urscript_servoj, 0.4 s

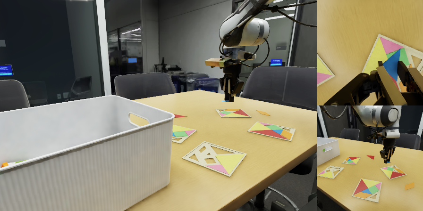R joints -27 21 16 -111 -7 131 93, 607 -125 82, 1 2 -100, 98 -18 1, 28. Camera 26 535 273, 86 -45 -26, -47 -88 -2
servoj([-0.4766, 0.3615, 0.2865, -1.9321, -0.1275, 2.2822, 1.6226])
rq_move(174)

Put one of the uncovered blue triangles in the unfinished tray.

servoj([-0.4112, 0.4800, 0.1695, -1.8044, -0.1111, 2.2707, 1.9400])
rq_move(254)
